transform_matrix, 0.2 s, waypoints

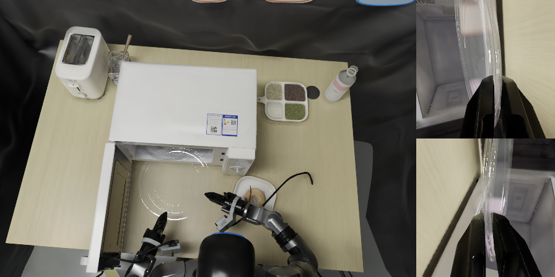R 235 54 106, 30 91 -30, 6 29 95, 6. L 160 186 100, 91 -26 -32, -31 8 -95, 5. Camera 76 56 1138, 32 1 -95, 8 -100 1
right matrix: -0.952 0.060 0.300 0.235 0.304 0.292 0.907 0.054 -0.033 0.954 -0.296 0.106; gripper: 0.006
left matrix: -0.271 -0.305 0.913 0.160 -0.962 0.085 -0.258 0.186 0.001 -0.948 -0.317 0.100; gripper: 0.005

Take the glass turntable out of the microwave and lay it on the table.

right matrix: -0.953 0.061 0.297 0.234 0.302 0.288 0.909 0.056 -0.030 0.956 -0.293 0.106; gripper: 0.000
left matrix: -0.273 -0.315 0.909 0.159 -0.962 0.091 -0.257 0.187 -0.001 -0.945 -0.328 0.099; gripper: 0.026
